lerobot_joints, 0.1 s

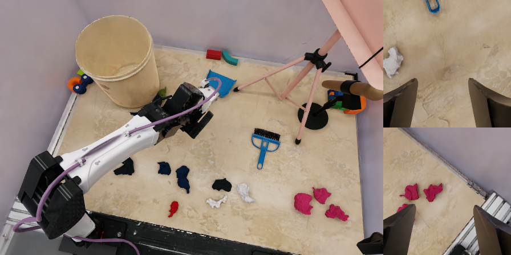R joints -55 25 48 -51 -5 -2, 118 -437 242, 58 -68 -46, -76 -65 0, 73. L joints -32 109 81 -26 -2 5, 401 60 91, 51 -31 -81, -57 -82 -5, 64. Camera 147 10 755, 32 6 -94, 19 -98 0
{"right_j1.pos": -54.8, "right_j2.pos": 25.0, "right_j3.pos": 48.4, "right_j4.pos": -51.5, "right_j5.pos": -5.2, "right_j6.pos": -1.6, "right_grip.pos": 81, "left_j1.pos": -31.9, "left_j2.pos": 109.3, "left_j3.pos": 81.5, "left_j4.pos": -25.8, "left_j5.pos": -1.7, "left_j6.pos": 5.1, "left_grip.pos": 71}

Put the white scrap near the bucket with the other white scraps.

{"right_j1.pos": -54.8, "right_j2.pos": 25.0, "right_j3.pos": 48.4, "right_j4.pos": -51.5, "right_j5.pos": -5.2, "right_j6.pos": -1.6, "right_grip.pos": 82, "left_j1.pos": -27.4, "left_j2.pos": 115.3, "left_j3.pos": 88.0, "left_j4.pos": -32.7, "left_j5.pos": 0.9, "left_j6.pos": 7.3, "left_grip.pos": 72}
